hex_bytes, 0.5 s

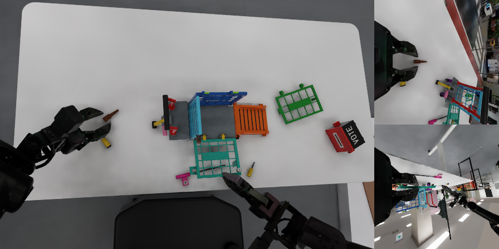R 257 781 -21, -76 14 63, -2 -98 20, 8. L -105 829 145, 56 70 44, 63 0 -78, 35. Camera 843, 17 97 16, 98 -18 0

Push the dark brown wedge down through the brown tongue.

800800800800800800FFF8097F97FB7FB7EB800FFF
